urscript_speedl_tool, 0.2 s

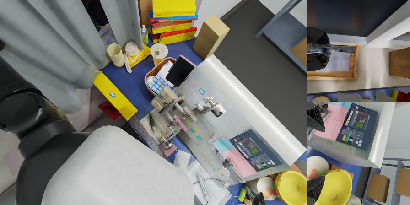R 462 636 -223, 37 58 72, 90 -2 -44, 92. L -317 720 619, 17 92 36, 67 16 -72, 8. Camera 857, 0 97 23, 100 0 0

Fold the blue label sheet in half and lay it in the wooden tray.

speedl(in_tool([0.000, 0.000, 0.000, 0.00, 0.00, 0.00]), a=5) # right
rq_move(0) # right
speedl(in_tool([-0.047, 0.067, 0.111, -0.18, 0.00, -0.07]), a=5) # left
rq_move(255) # left
